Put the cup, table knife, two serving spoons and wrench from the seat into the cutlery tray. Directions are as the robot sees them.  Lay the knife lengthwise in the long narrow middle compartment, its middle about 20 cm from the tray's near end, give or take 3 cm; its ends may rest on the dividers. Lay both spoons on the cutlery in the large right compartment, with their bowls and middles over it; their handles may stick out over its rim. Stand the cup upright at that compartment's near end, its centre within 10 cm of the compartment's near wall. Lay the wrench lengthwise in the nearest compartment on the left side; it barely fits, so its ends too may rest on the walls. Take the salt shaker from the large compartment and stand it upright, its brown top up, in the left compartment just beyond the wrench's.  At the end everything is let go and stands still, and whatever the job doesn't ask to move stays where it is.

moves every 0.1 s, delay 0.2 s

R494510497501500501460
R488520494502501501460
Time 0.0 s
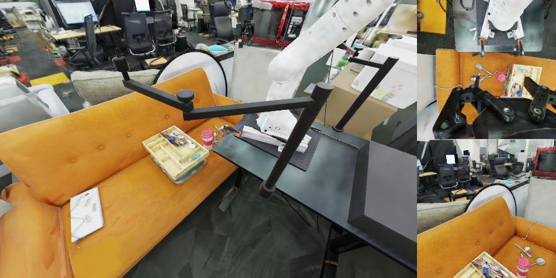C545 R545560486510597477435489424086e607481404

R480532491503501502460
R474539488503502503464
R472540486503502503473
R472541486503502503482
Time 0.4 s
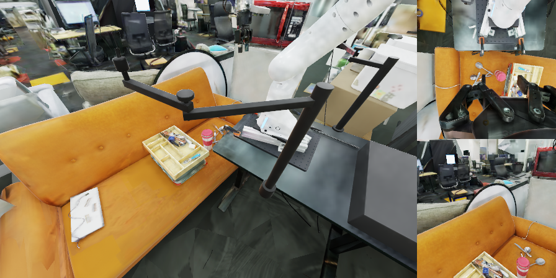C545 R543566485509597479436489424060e607480404

R472541486503503503491
R472542486503503503500
R478530489502503503500
R478531489503503503500
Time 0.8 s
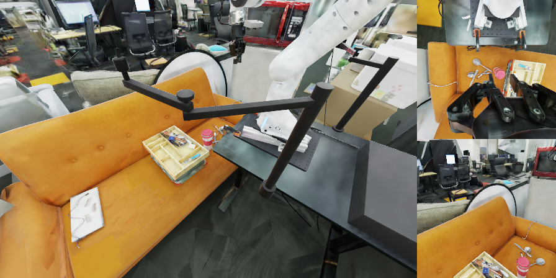C545 R535578482507598482436490424038e606480406

R476532489503503503500
R473537487503503503500
R479529489502502502500
R479531489502502502500
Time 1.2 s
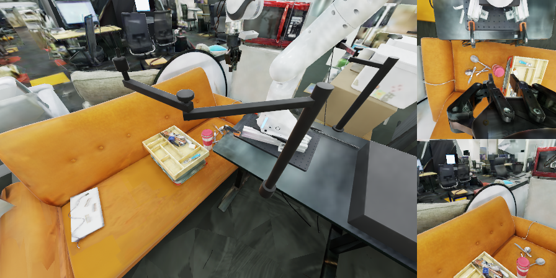C545 R528589478504599485435491425038e603479408

R477533490503503503500
R473538488503503503500
R479530489502503502500
R479532489502503502500
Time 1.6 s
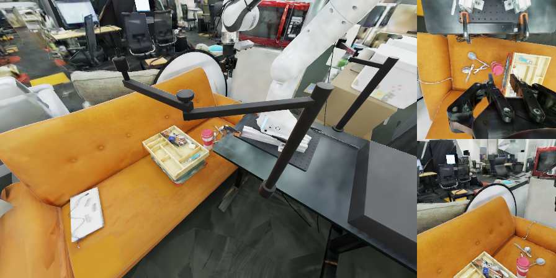C545 R523597476502599487435492425038e600477411

R477533489502503502500
R474538488503503503500
R479531489502502502500
R479533489502502502500
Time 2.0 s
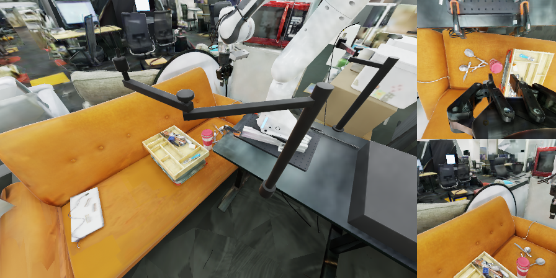C545 R517608473499600490434492425038e592476416

R477535490502503502500
R474539489503503502500
R479531490502503501500
R479534489502503501500
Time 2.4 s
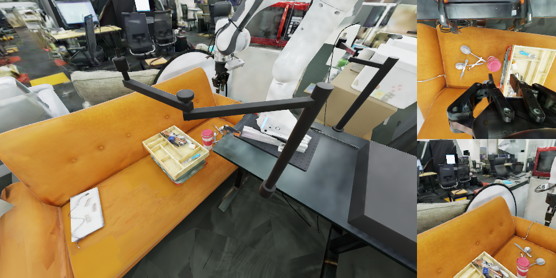C545 R512616470497600493434493425038e585475421

R477535490502503502500
R473539489502503503500
R478532491502503502500
R477534491502503501500
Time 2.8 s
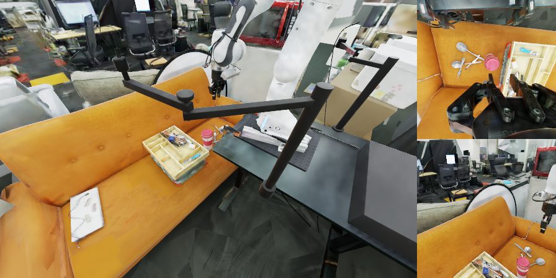C545 R506625467495600496433494426038e573475427

R474536492502503502500
R470540491502503502500
R476533493502502502500
R475536493
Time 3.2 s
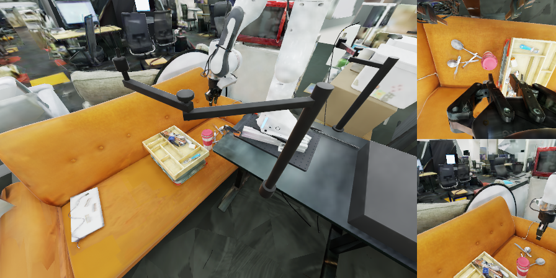C545 R500636464493600499432494427038e559479432

R474538493502502502500
R470541491503503502500
R476534492502503502500
R475536491502503502500
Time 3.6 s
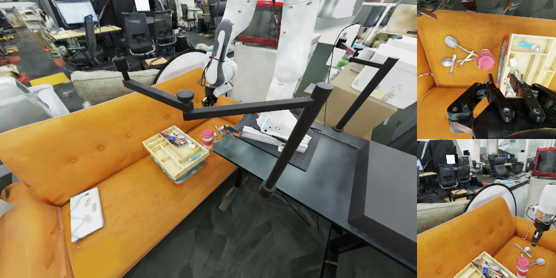C545 R495644462492600501432495427038e548483436

R474538491503503502500
R471541491503503503500
R476534492503503502500
R476536493503503502500
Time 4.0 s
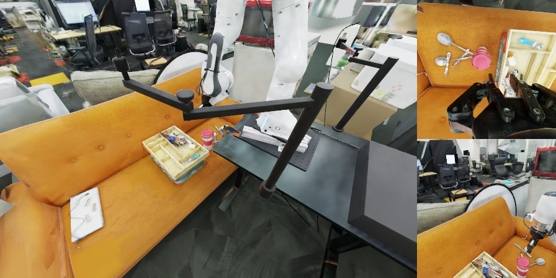C545 R489654459490599503431495427038e536491439

R474538493503504502500
R471541493504504503500
R477534495503503502500
R477537495503503502500
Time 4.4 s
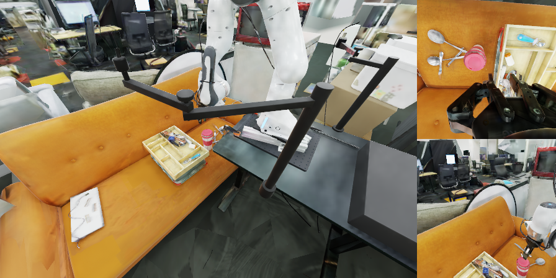C545 R483663455488599505431496428038e525500439

R476538496504503502500
R472541496505504503500
R477534498504503502500
R476536497504503502500
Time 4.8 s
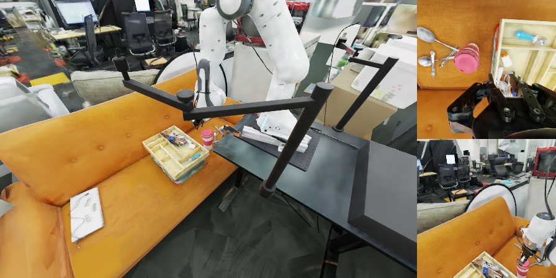C545 R477673452487599507430496429038e517510437

R475538497504503502500
R472541497505503503500
R477533498505503503500
R480536498504503503500
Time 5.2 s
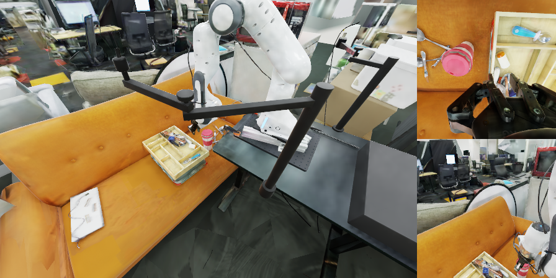C545 R471682450486598510429497430038e510520434

R484535499504503502500
R485534501503503502500
R486531503503502502500
R487526503503502502500
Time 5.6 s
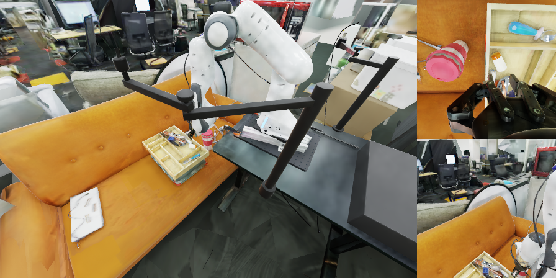C545 R467692447485598512428498430038e505530430

R490522504503502502500
R492518504503502502500
R494515503502502501500
R495513503502502501500
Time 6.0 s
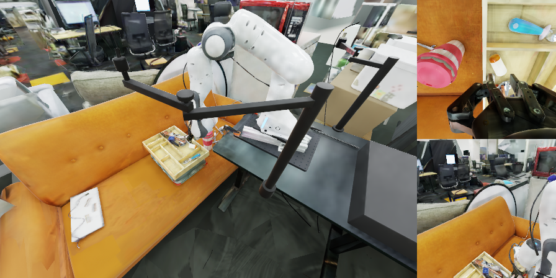C545 R465699447484598514428498431038e503538428

R496512504
R496512504
R496511504
R496508504
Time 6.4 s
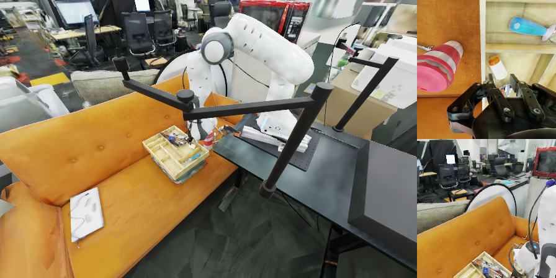C545 R464703446484598514428498431038e502541428

R496505504
R497502504
R497501504
R498500503
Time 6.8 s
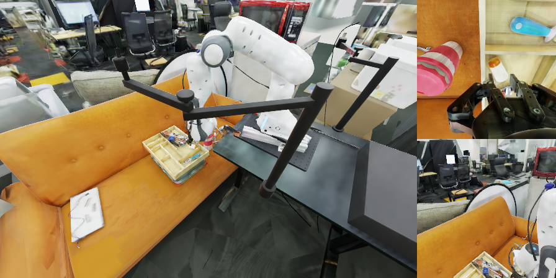C545 R464705446484598514428498431038e501544427

R499500502
hold
hold
hold
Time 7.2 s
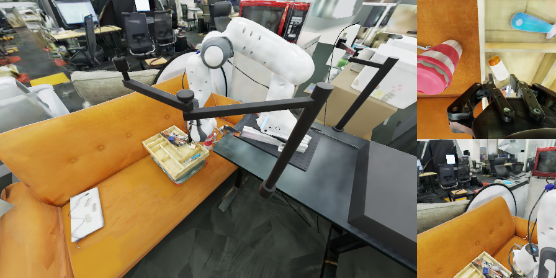C545 R463705447483597516427498432038e501544426

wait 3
R500503499
R500506499
R500507498
R500509498
R500510498
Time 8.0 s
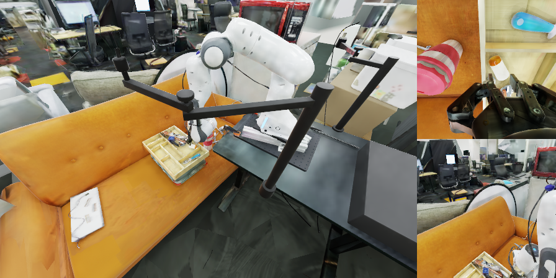C545 R464706447483597516427499432038e501545426

R499509498
R499508498
R499507498
R499507498
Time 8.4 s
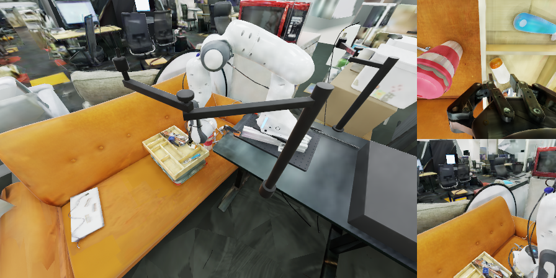C545 R464708447484597516427499432038e501547426

R500507498
R499505498
R500504498
R501503498
